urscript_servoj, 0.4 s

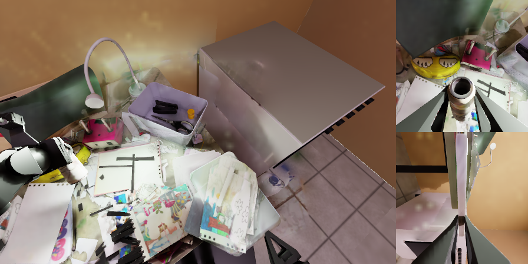R joints 41 32 31 -79 89 -59 13, 189 -181 18, 87 50 -4, 4 2 100, 12. L joints -5 -69 -29 139 84 79 -20, 388 383 171, 55 23 -80, 43 -90 4, 43. Torso joints 20. Base. Camera 218 24 565, 50 -1 -86, -1 -100 1
servoj([0.7183, 0.5530, 0.5433, -1.3777, 1.5617, -1.0252, 0.2284]) # right
rq_move(225) # right
servoj([-0.0792, -1.1995, -0.5105, 2.4214, 1.4649, 1.3710, -0.3502]) # left
rq_move(146) # left
set_torso([0.020])
set_base([0.000, 0.000, 0.0000])

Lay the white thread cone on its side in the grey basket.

rq_move(255) # right
servoj([0.2660, -1.1733, -0.8050, 2.4325, 1.4138, 1.3833, -0.5684]) # left
rq_move(163) # left
